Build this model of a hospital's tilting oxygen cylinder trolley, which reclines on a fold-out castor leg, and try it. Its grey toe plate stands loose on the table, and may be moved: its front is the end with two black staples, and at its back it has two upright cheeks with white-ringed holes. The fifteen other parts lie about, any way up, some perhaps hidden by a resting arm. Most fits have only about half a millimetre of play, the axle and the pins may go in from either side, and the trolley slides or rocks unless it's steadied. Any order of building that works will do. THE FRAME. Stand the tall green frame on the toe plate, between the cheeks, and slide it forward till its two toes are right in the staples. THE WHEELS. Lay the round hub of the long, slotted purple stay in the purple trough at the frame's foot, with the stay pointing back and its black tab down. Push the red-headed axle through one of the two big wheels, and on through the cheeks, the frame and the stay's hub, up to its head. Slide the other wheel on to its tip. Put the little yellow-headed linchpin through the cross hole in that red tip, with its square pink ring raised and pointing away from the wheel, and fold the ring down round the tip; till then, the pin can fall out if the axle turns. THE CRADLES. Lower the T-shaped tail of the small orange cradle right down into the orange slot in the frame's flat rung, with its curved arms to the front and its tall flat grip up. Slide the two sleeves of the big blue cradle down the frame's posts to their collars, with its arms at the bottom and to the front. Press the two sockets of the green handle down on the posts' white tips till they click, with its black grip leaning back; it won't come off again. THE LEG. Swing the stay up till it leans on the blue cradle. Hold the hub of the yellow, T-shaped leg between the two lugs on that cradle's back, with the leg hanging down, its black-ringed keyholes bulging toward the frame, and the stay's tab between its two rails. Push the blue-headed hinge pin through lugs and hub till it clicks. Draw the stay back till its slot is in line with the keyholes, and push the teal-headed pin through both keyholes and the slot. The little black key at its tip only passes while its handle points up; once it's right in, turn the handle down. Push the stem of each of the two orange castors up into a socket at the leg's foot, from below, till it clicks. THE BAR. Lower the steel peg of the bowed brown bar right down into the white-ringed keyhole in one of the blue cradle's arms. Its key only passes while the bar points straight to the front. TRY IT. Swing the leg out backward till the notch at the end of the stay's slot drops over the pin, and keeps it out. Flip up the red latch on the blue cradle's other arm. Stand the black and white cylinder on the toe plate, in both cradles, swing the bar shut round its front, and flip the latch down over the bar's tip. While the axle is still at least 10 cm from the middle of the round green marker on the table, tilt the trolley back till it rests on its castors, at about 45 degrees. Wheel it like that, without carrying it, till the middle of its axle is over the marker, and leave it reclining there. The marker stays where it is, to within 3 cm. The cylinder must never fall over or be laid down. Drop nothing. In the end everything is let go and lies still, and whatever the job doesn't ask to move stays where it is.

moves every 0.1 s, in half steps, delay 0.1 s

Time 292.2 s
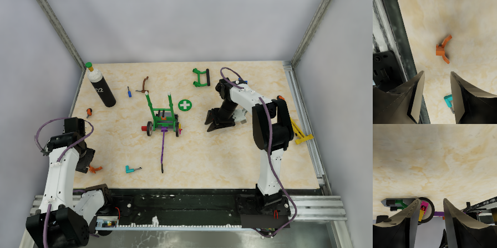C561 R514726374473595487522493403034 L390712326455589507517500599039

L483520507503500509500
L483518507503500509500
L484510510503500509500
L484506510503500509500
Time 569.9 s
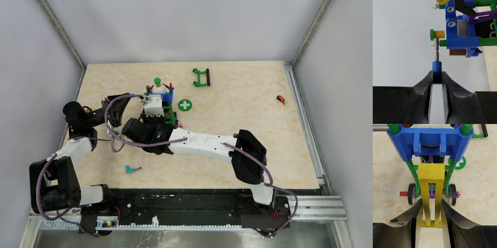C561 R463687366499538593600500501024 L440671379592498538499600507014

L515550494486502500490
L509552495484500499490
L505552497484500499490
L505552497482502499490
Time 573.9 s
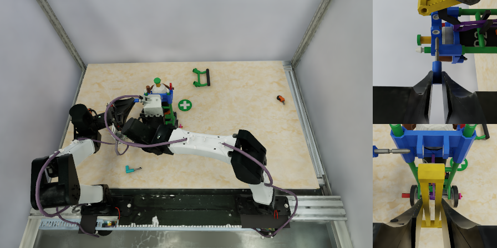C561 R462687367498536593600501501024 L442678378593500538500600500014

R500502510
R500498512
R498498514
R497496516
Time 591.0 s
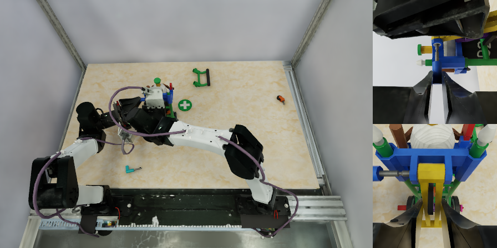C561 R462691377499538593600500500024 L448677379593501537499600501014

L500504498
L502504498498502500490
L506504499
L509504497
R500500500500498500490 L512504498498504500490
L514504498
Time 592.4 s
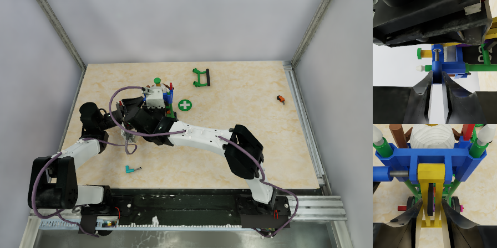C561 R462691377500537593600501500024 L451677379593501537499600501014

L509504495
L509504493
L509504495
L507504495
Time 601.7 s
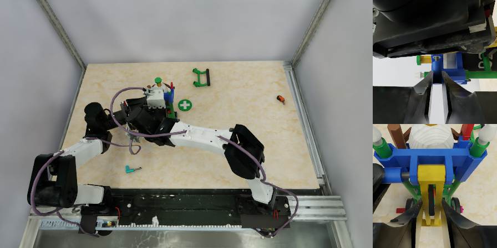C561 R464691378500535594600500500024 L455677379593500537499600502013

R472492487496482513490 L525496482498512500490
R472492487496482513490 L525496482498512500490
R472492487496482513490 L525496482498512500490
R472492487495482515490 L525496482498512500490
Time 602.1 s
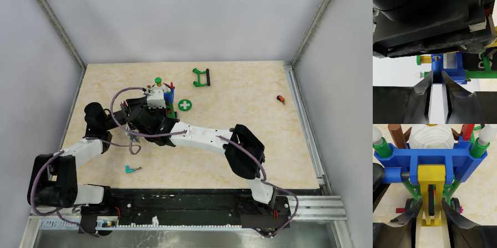C561 R464691378500535594600499500024 L455677379593500537499600502013

R472492485493484515490 L525496482498512500490
R472492485493484515490 L525496482498512500490
R472492485493484515490 L525496482498512500490
R472492485493484515490 L525496482498512500490
R472492485493484515490 L525496482498512500490
R472492485493484515490 L525496482498512500490
R472492485493484515490 L525496482498512500490
R472492487493484515490 L525496482498512500490
R472492487493484515490 L526496480492514501490
R472492487493484515490 L526496478488514500490
R471492489493484515490 L524496476484516499490
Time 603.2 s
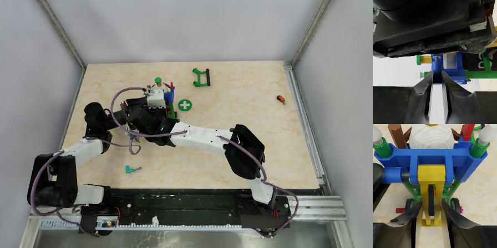C561 R464691378500535594600499500024 L455677379593501537499600501013

R471492489493484515490 L525494474480516499490
R471492489493484515490 L525498474490516498490
R471492489493484515490 L525498474502516500490
R471492489493484515490 L525498474514516500490
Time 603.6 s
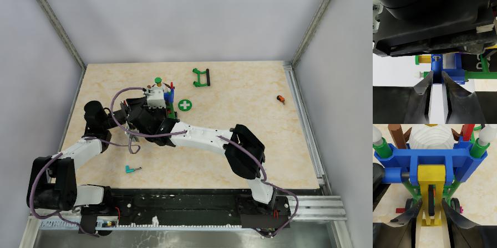C561 R464691378500535594600499500024 L455677379593502537499600496013

R471492489493484515490 L525498474522516502490
R471492489493484515490 L525498474528518501490
R471492489493484515490 L525496474532518501490
R471492489493484515490 L525496474518516501490
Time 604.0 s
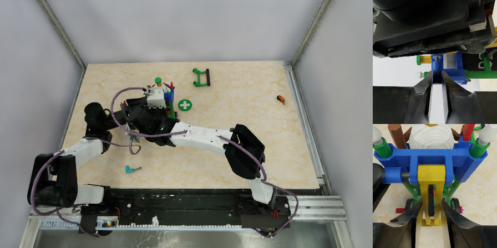C561 R464691378500535594600499500024 L455677379593499536499600505013

R469492489493484515490 L525496472504516503490
R470492487493482515490 L525496472491516503490
R470492487493482515490 L525496472486516502490
R469492489495484515490 L525496474488516502490
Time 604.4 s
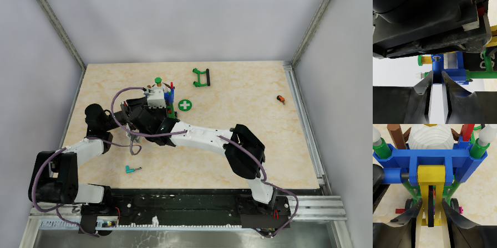C561 R464691378500535593600499501024 L455677379593499536499600504013

R469492489495484515490 L524496476492516501490
R469490489495484515490 L524496476494516501490
R469490489495484515490 L524496476496516499490
R469490489495484515490 L524496476496516499490
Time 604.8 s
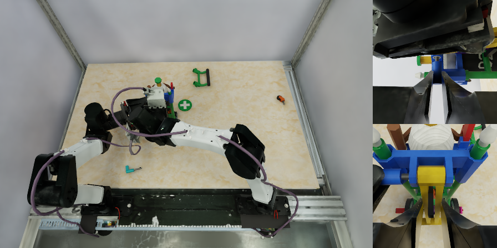C561 R464691378500536593600499501024 L455677379593500536499600502013

R469490489495484515490 L524494476496516499490
R469492489495484515490 L524496476496516499490
R469492489495484515490 L524496476496516499490
R471492489495484515490 L524496476496516499490
R469490489495484515490 L524496476496516499490
R470490487495484515490 L524496476496516499490
R469492489495484515490 L524496476496516501490
R469492489495484515490 L524496476496516501490
R475492490496486512490 L522496479498512500490
R481494493496490510490 L519496481500510500490
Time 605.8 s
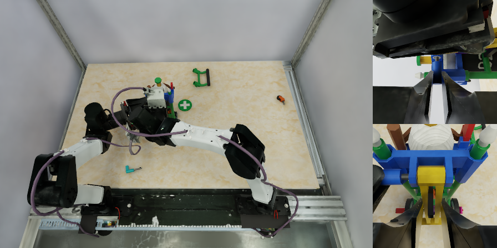C561 R464691378500536593600499501024 L455677378593500536499600502013

R485496493497492508490 L517498483500508500490
R490498496499494506490 L514500486498504500490
R494498499500498502490 L512502488500502500490
R500500500500500500490 L510502489500500500490
R498500500500500500517 L510502489
R498500500500500500517 L510502489
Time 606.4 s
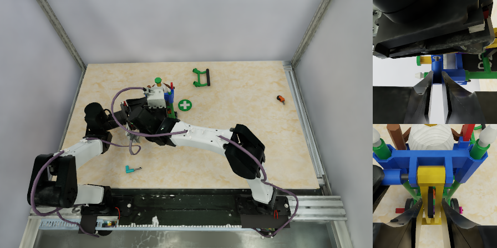C561 R464691378500536593600499501025 L455677378593500536499600502013

R496500499500498502515 L508502491
R507506497 L491502505498490500490
R509506495 L490502509498490500490
R509508495 L490502509498490500490
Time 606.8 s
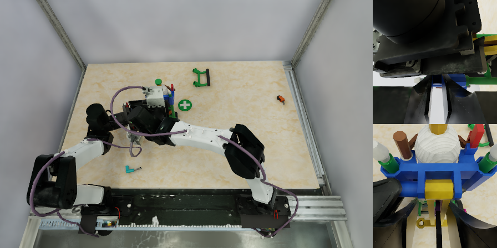C561 R462691378498535593600501502039 L457678376594500533499600502013

R509508495 L492502509498492500490
R509508495 L492502509498492500490
R509506495 L492502509498494500490
R511506496 L494502509
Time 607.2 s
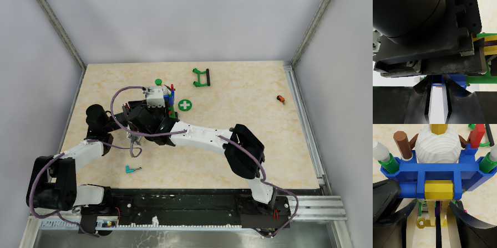C561 R462691378498535594600502502039 L457678376594500534499600502013

R509504495 L494502509
R509500497 L494500509
R506494499 L494500509
R506494499 L494500509
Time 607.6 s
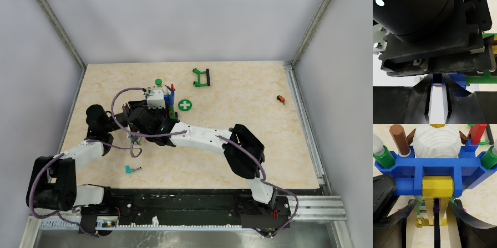C561 R463692378498536593600500502039 L457678376594500534499600502013

R504494499 L494500509
R504494499 L494500509
R504494499 L495500507
R504494499 L495500507
R504492501 L495502507
R502492500 L497500506
R502492500 L499500504
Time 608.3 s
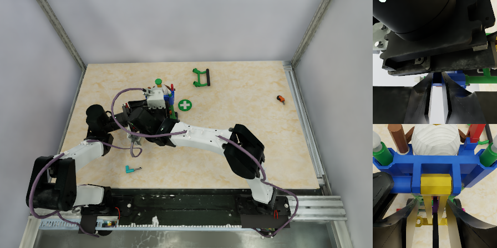C561 R463693378498536593600499502039 L457678376594500535499600502013

R502492500
R500494500
hold
hold
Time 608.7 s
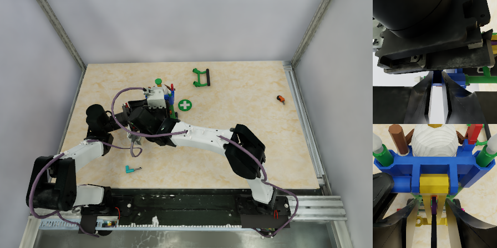C561 R463692378498536593600500502039 L457678376594500535499600501013

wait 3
R500496500 L502502498
R500490498
R499480494 L504502499
R499470492 L504502499
R498460489 L504502499
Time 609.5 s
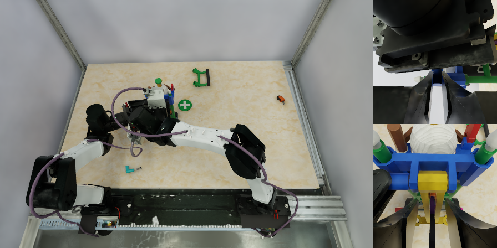C561 R464692378499537593600498502039 L457678377594500535499600501013

R496454487 L505500497
R494456485 L505502497
R494464487 L503502496
R496470489 L503502496
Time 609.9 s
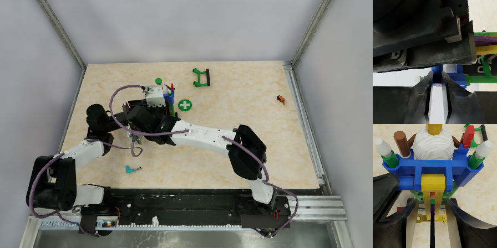C561 R464687376498537593600499502039 L457678377593500536499600501013

R498474489 L503502496
R498472489 L503502496
R495470491 L503502496
R495472491 L503502496
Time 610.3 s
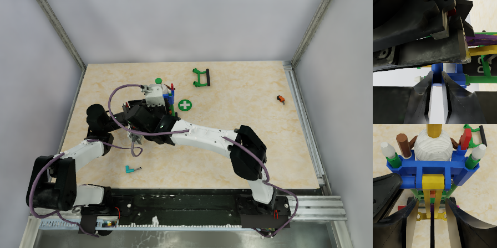C561 R464685375499537593600498502039 L457678377593500536499600501013

R495478493
R497482495
R496486497
R494484497
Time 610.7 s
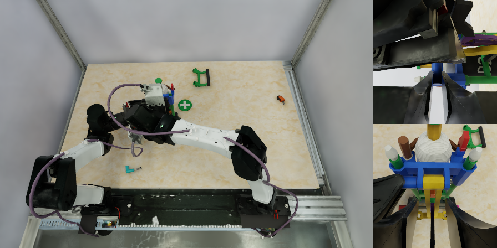C561 R464684375499537593600498502039 L457678377593500536499600501013

R494484497
R494486497
R496490497
R498496500
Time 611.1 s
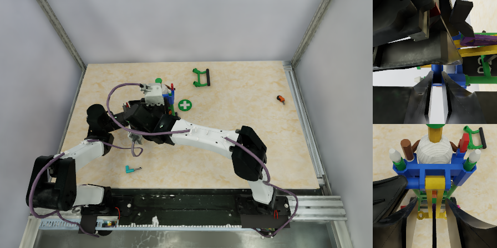C561 R463683375498536593600499502039 L457678377593500536499600501013

R500498500
hold
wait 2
L500502498500502500516
L502502498502500502516
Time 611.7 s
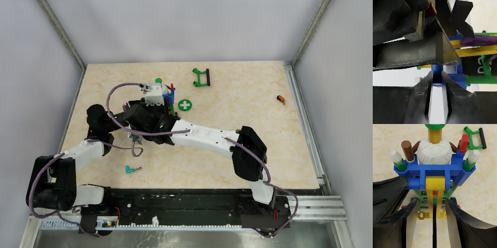C561 R463682375498536593600500502039 L457678377593500536499600501014

L488502486502500502514
L475490478506500501500
L463488465506500501500
L456488462506502501500
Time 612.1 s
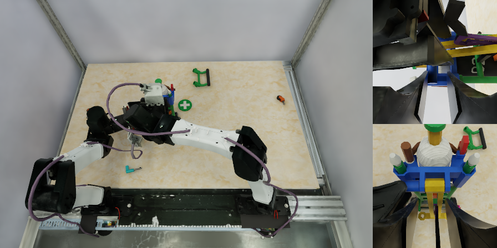C561 R463682375498536593600500502039 L456680374593501536499600499029

R503494494 L463488465497496504492
R508486491500500498500 L477478470495492505492
R515478482501498494500 L483474467491488507494
R520470477501498492500 L481482470486484510500
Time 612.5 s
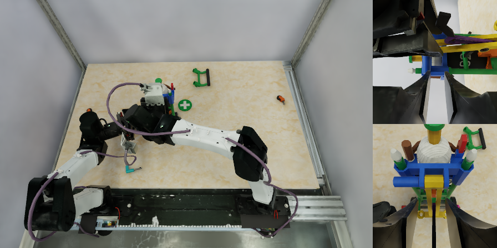C561 R464681374498536593600500502039 L451680367593505538498599490021

R540472468502496486500 L476496472480480511500
R557480463503496480500 L474502473475476514500
R578502460505494470515 L472496473477476514500
R589524462504494462515 L472488473479476515500
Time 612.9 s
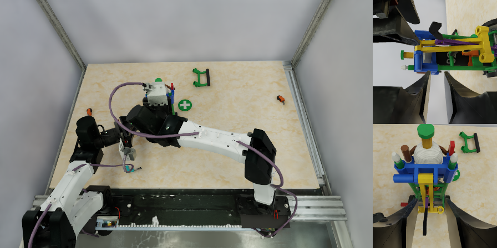C561 R469674369497534594600499503041 L449684361589515543496597475021

R576536470504494464511 L477482480486480512500
R569544475504494466500 L479482478486482514500
R565548476505492468500 L478480476484480513500
R567550475505492468500 L478474476486480514500
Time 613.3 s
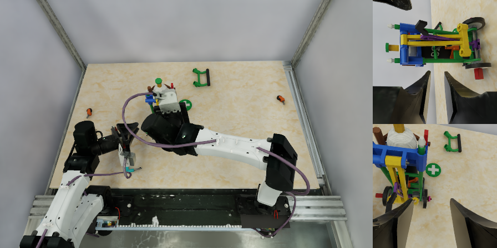C561 R483677363499532595598483506054 L446688354583529547493590458021

R567554475505492468500 L476472472486480514500
R563554476507492471500 L475476469482478513500
R558558479507492473500 L476476472482478511500
R558566479507492473500 L476476472482478511500
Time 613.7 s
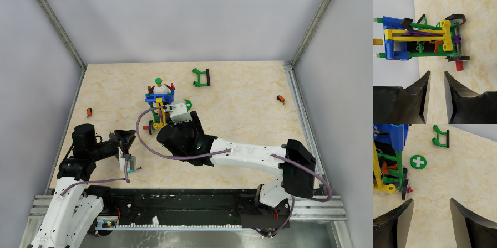C561 R495684358500530595595471509054 L443690347577542548490582444021

R558566481507494473500 L474476471482476511500
R554564483506494475500 L474474475484476510500
R552568492504494476500 L474476475482474509500
R555572501504494476500 L474482475478472511500
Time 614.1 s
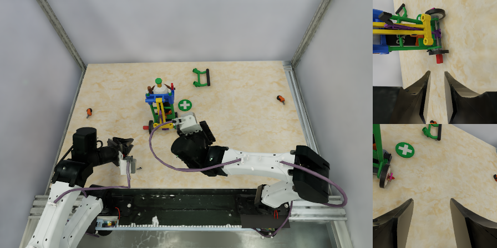C561 R504691356500528596592462511054 L441693340571553546490572432021

R540560505503496482500 L480476488487476508500
R534554514503496484500 L483482495484474510500
R529548523502496488500 L484492501480470509500
R521540520502496490500 L489502506476468512500
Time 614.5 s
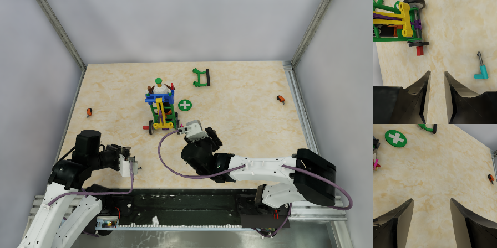C561 R510698355500525597588454512054 L439698334563566542492559419021

R510534514499494492500 L494510513474464512500
R495520507499492496500 L497514520474462512500
R493520505496492497500 L502514527474460510500
R498526502495494495500 L505516529476460510500
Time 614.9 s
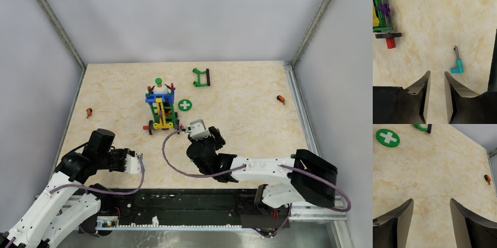C561 R513699357502523597588453510054 L437708329549582529498534406021

R498528500495494493500 L509518532476460508500
R498526500495494493500 L515520531479462507500
R498520500497496493500 L519518534479464505500
R498514502 L524502538492474499500
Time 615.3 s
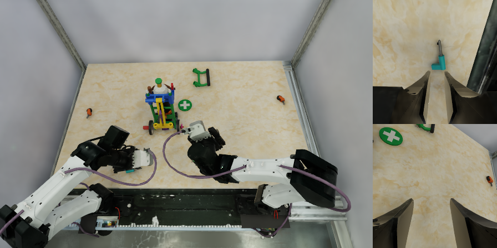C561 R513701357499524597587452513054 L436716327536592517510514401021

R500510502 L527498543496476497500
R502506500 L531494548503480494500
L532494550503480494500
L532492552505484493500
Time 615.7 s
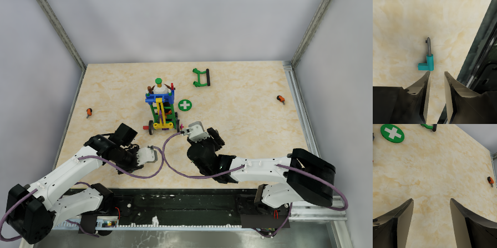C561 R512703357499525597586451514054 L435722325527596505521499402021

L534490552508486491500
L534486554512490490500
L535486555512490490500
L534486554512490490500
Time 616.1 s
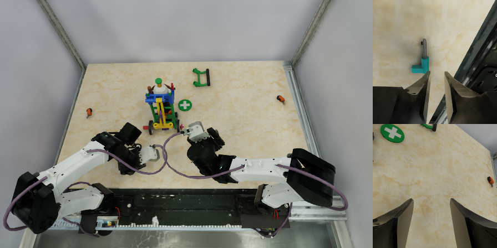C561 R512703357499525597586451514054 L435726324523597499527492404021

L536488553510490489500
L535484555512492488500
L535480555516494488500
L535476557519496485500
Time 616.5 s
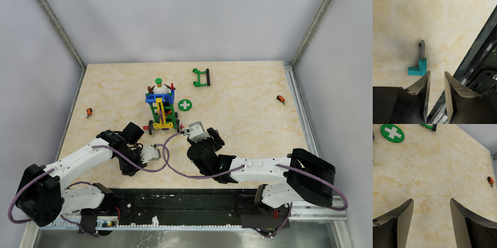C561 R512703357499525597586451514054 L435728324521598494531488406021

L535474557521498485500
L535474557521500485500
L533474556521500485500
L530478550518500487500
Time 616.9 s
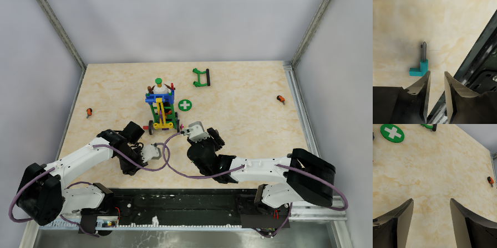C561 R512703357499525597586451514054 L436727325522597497532489406021

L521488534512500490500
L510496516505500495500
L503500505
hold
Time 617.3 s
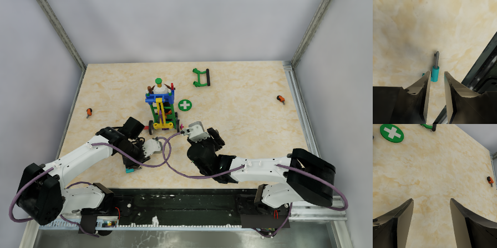C561 R513703357499525597586451514054 L439725331527596503532494405021

hold
hold
hold
L496516497500508502500
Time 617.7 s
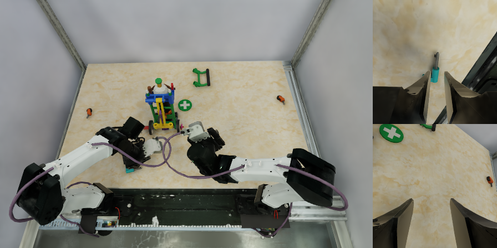C561 R513703357499525597586451513054 L439725331527596503532494405021

L495528495500514502500
L493534495500518502500
L490542488498514502500
L488544484495512503500
L488540484495508503500
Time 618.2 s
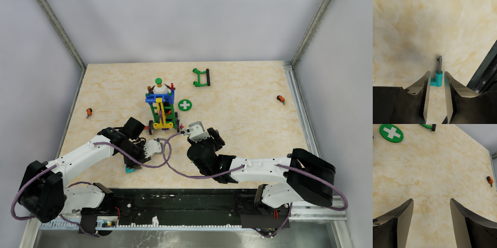C561 R513703357499525597586451513054 L440727332528596503527495404021

L490536486495506503500
L490534486496504501500
L490534484495504503500
L491536482495504503500
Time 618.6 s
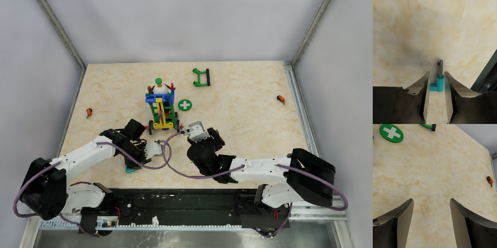C561 R513703357499525597586451513054 L439731332528596502525495403021

L491530482495504503500
L491524482
L491518482
L491518482
